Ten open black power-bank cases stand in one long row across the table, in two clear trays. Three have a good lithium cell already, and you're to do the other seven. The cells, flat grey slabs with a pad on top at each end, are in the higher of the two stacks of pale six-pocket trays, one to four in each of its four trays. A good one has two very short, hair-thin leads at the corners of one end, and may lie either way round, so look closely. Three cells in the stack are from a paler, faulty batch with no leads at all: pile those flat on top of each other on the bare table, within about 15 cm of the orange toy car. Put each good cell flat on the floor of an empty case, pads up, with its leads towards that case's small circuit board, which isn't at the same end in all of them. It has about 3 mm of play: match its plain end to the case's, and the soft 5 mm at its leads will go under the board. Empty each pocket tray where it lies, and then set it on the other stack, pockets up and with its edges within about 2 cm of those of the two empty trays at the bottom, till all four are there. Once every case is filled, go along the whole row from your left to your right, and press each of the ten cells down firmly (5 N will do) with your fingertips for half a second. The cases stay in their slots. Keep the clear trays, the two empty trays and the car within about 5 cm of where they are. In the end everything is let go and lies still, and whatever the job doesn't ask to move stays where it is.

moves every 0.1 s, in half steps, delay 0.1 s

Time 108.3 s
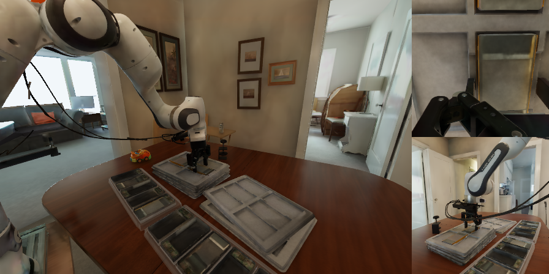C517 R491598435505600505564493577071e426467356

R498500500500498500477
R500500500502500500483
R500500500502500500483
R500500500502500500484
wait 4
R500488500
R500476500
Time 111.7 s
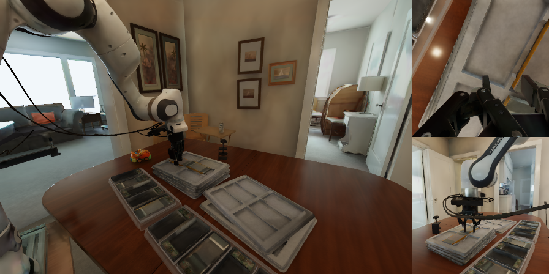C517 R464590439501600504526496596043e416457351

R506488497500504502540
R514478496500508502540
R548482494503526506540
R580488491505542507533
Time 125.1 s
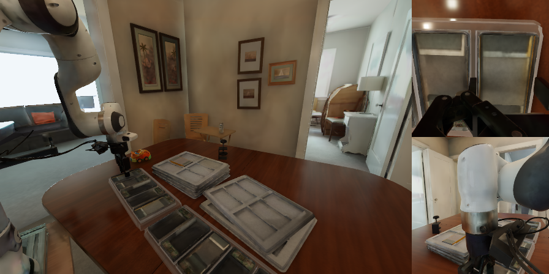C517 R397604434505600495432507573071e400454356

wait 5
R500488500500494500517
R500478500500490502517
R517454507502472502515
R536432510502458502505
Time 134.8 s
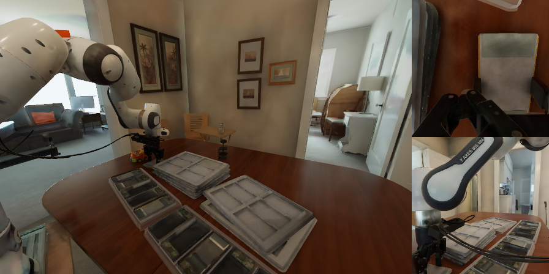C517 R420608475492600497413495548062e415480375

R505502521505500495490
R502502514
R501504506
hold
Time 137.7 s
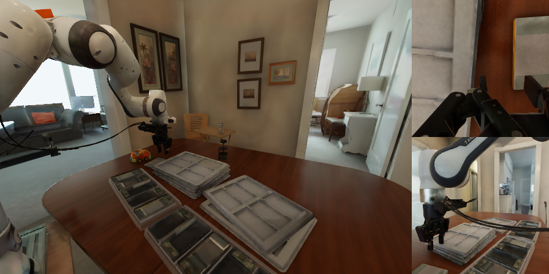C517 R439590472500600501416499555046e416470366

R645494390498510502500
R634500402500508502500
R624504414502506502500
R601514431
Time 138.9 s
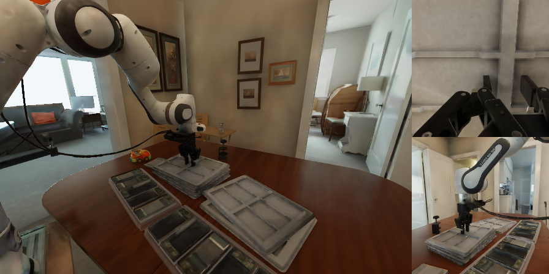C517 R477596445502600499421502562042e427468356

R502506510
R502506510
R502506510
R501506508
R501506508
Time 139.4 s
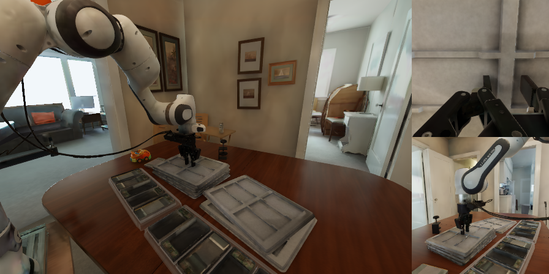C517 R477596445502600499421502562042e427468356

R501504508
R501502506
R503500506
hold
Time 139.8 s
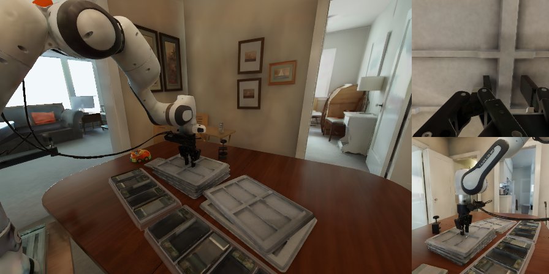C517 R477597446501600500421501561042e427469356

hold
hold
hold
hold
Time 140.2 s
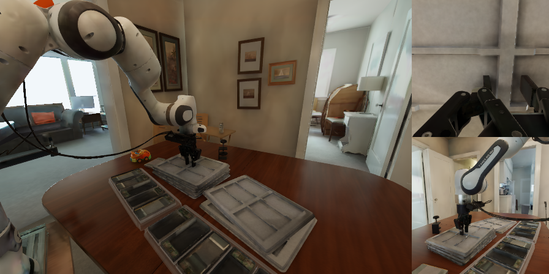C517 R478597446501600500421500561042e427469357

hold
R498500498500500502460
R498500498500500502460
R498500498500500500460
R499500496500500500470
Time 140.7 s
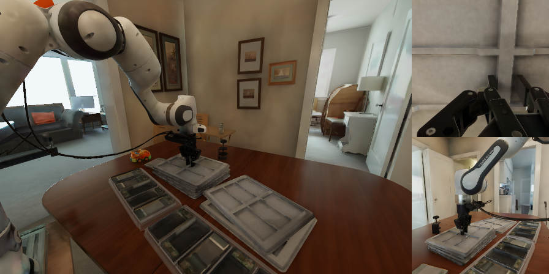C517 R478597446501600501421500561025e427469357

R499500496500500500480
R500500498500500500484
R500500498500500500484
R500500498500500500484
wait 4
R500488498
R500476498
R503460493
R506442489
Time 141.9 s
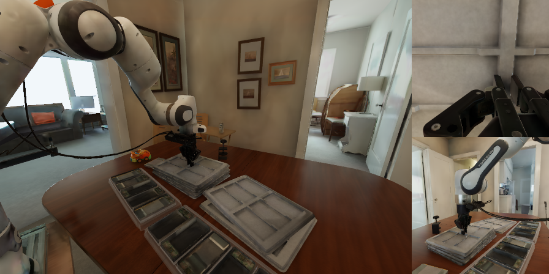C517 R478597446501600501421500561016e427469356

R529436465500504500490
R549438442498506502490
R577452409498510502490
R595466384498512502490
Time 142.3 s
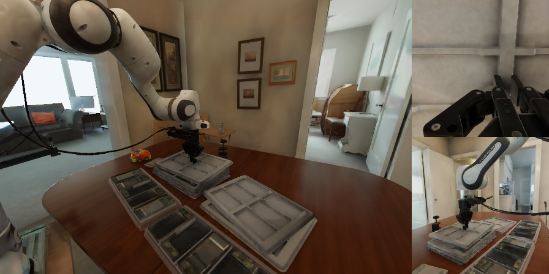C517 R483591443501600500422501563016e428466353

R605478370498514502490
R606484364498516502490
R604486366498518502490
R601484371498518502490
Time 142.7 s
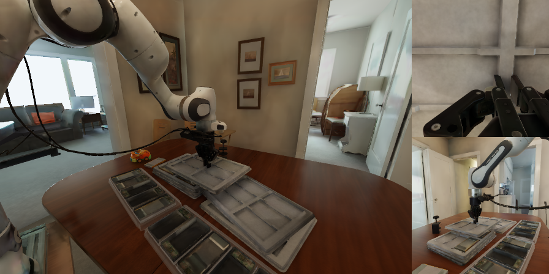C517 R502589424500600500427500569016e432465346

R600484375498518502490
R602482378498518500490
R607482384498518500490
R612482387498516502490
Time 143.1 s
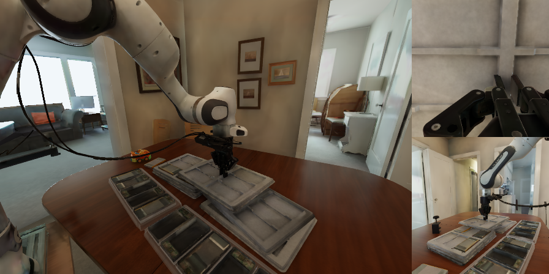C517 R519589403500600498434501576016e436465339

R609496398500514502490
R607510406500512502490
R590534427500508502490
R575550448
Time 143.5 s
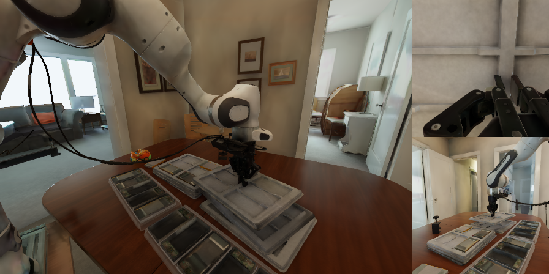C517 R534588384500600497440502580016e441467334

R551556476
R534554495
R524542508
R520530513
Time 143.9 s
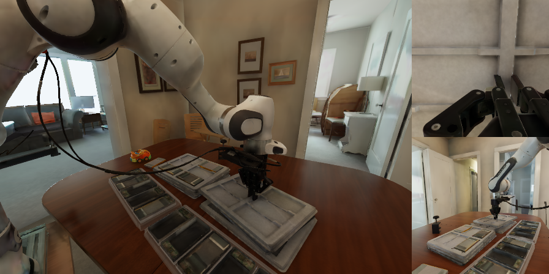C517 R540597377498600496441502581016e446473333

R518520513
R518514511
R516508512
R516502510
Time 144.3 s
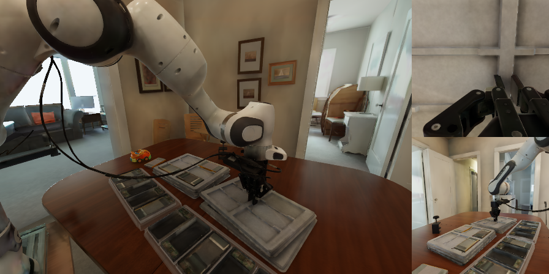C517 R541601378497600497441501581016e448476334

R514500510
R514500510
R514500510
R514500510
R511500508
R509500507
R505500505
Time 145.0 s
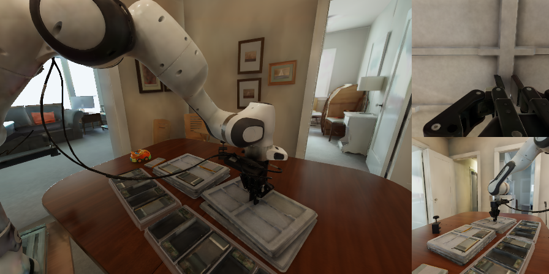C517 R542601379498600497441501581016e449477334

hold
hold
hold
hold
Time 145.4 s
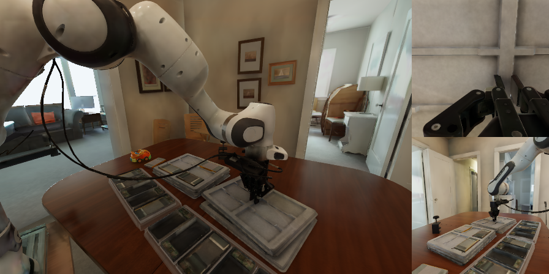C517 R543601379499600498441501581016e449477334

hold
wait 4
R498498498500500500527
R498498498500500500527
R498498498500500500526
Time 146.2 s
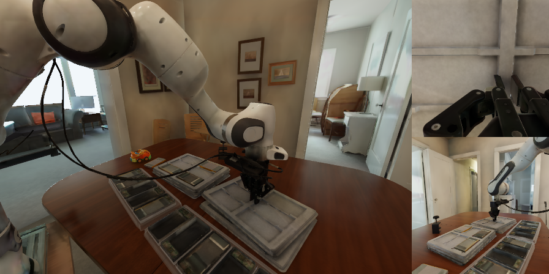C517 R543601379499600498441501581020e449477334

R498500498500500500518
R498500498500500500508
hold
hold
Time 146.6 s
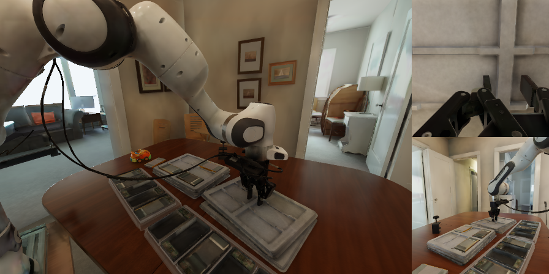C517 R543601379499600498441501581042e449477334

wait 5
R498488498500500500540
R498476500500502500540
R476462514500510500540
R454450528500516500535
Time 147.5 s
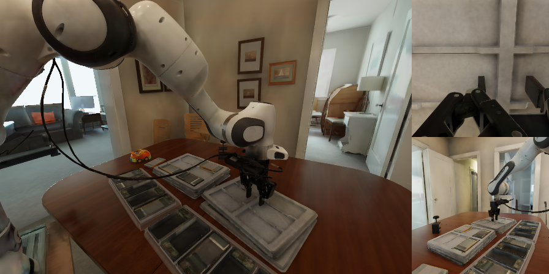C517 R543600379499600498442501581058e448476335

R413454552498532502526
R379460570498542502517
R355474582496554501508
R343484584496562501500
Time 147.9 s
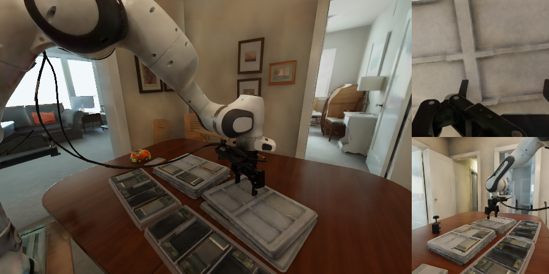C517 R533595389498600499454500589089e443471337

R341492582496570499500
R344494579496574499500
R348494577496576499500
R350492576498578498500
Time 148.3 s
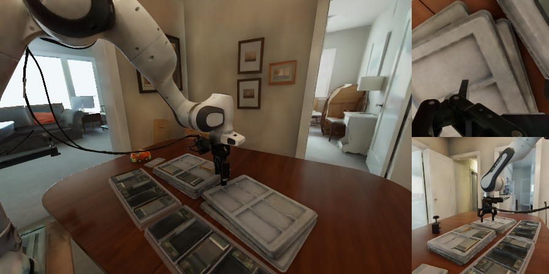C517 R507595406498600498490502599089e431463345

R352492578498578498500
R354492578498578498500
R357492579498576500500
R357494581498572500500
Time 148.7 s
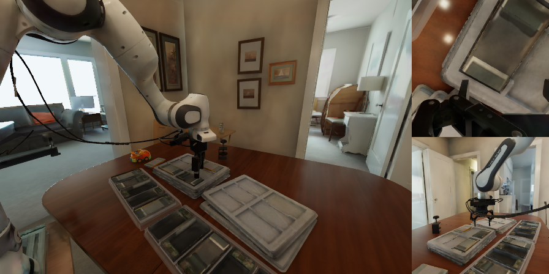C517 R488595418497600498523502597089e422460350

R363496580498566500500
R369498578498560500500
R383504569498550500500
R398512561498540500500
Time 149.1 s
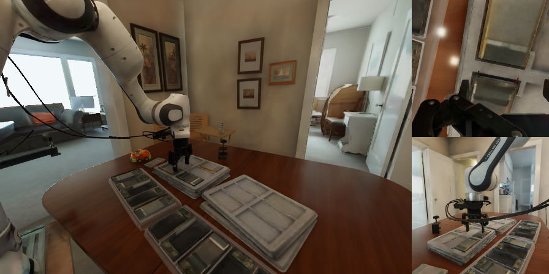C517 R466595432496600499552503585089e414459355

R424522544498526500500
R445534535498516498500
R469540521498510498500
R486540512498508500500
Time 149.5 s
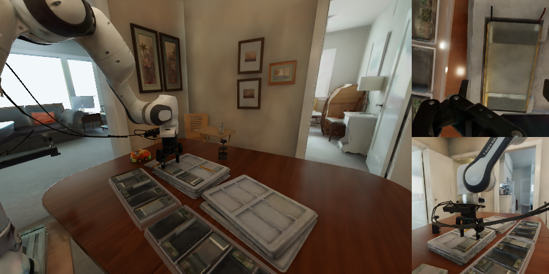C517 R453597439496600499562503579089e410459358

R497530507498506500500
R503520506
R503510508
R501506508
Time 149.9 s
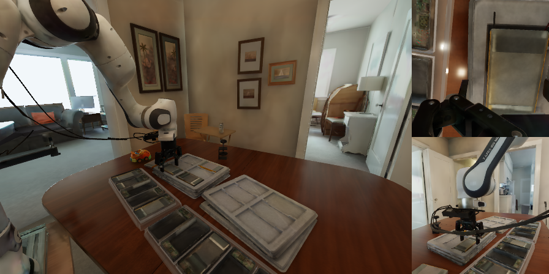C517 R452601439496600499563504578089e410461360

R500506510
R500506510
R500506510
R499506508
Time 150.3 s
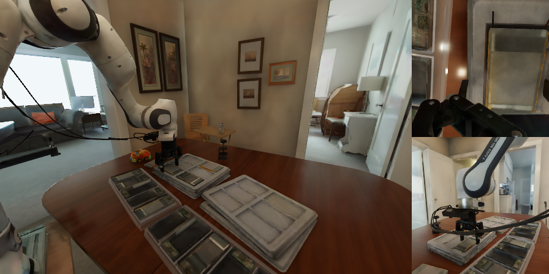C517 R452601440496600499564504577089e410461360

R499504506
R499504504
hold
hold
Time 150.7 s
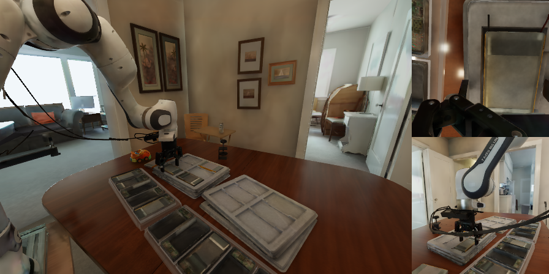C517 R452602441496600499564504577089e411462361

R499498496
R499496496
R499496496
R499496496
R501496496
R501496496
R501498496
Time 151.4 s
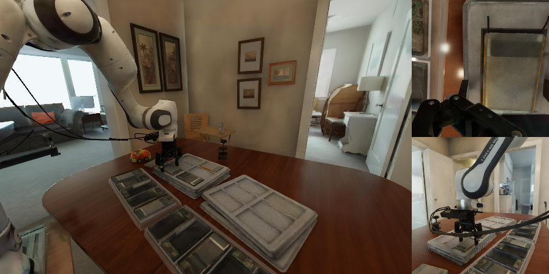C517 R452602441496600498564504577089e411462361

R501498496
R502498498
R502498498
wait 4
R501498504498502498500
R502498510498504498500
R502498510
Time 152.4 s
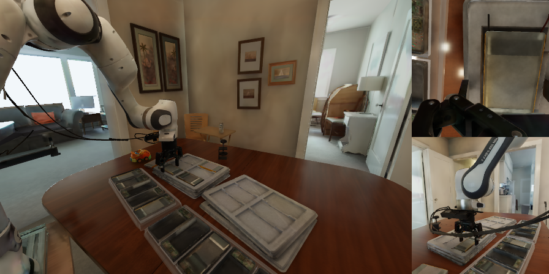C517 R452602441496600498564504576089e411462361

R502500510
R501504506
R499506504
R498506502
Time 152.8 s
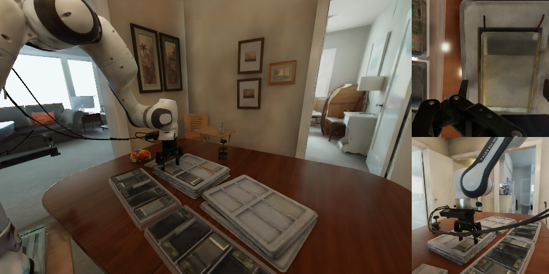C517 R452601441496600498565504576089e411462361

R498506502500498500500
R498506502500498500460
R498506502500498500460
R498506502500498500460
R500506502500498500467
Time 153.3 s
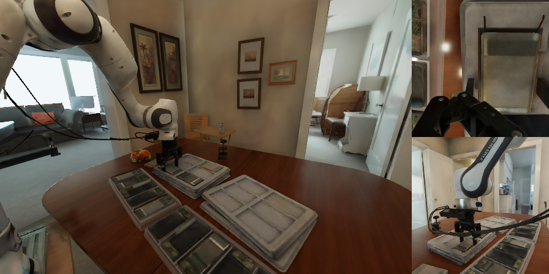C517 R452601441496600498565504576071e411462361

R502504502500500500477
R502504500500500500484
R502504500500500500484
R502504500500500500484
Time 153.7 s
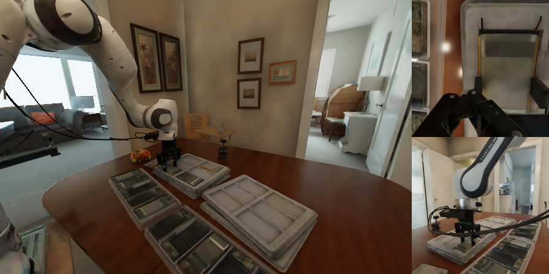C517 R452601442496600497565504576060e411462361

R502504500
R502504500
R502504500
R502504500
R502492500
R502480500
R502460500
R502440500500498500490
R488434486502478500490
R471432468504460499490
